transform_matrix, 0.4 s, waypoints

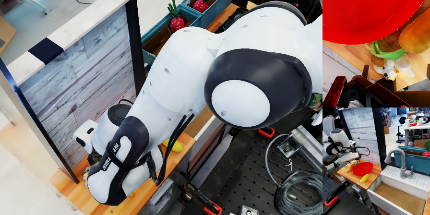R 611 245 33, 24 27 -93, -79 61 -3, 87. Camera 235 377 938, 35 -41 -84, -76 -64 0
matrix: -0.562 -0.791 0.242 0.611 -0.742 0.611 0.275 0.245 -0.365 -0.026 -0.931 0.033; gripper: 0.087

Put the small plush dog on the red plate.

matrix: -0.592 -0.770 0.238 0.621 -0.723 0.637 0.265 0.247 -0.356 -0.015 -0.934 0.016; gripper: 0.084
